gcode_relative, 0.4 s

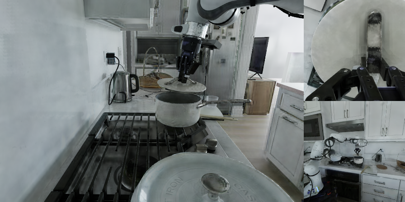R 697 41 242, 13 13 -98, -92 40 -7, 21. Camera 284 690 391, 63 -71 -31, -74 -67 1

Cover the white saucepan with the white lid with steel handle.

G91 G1 X2.4 Y0.9 Z-10.4 A0.2 B-0.2 C-0.1 S0.2
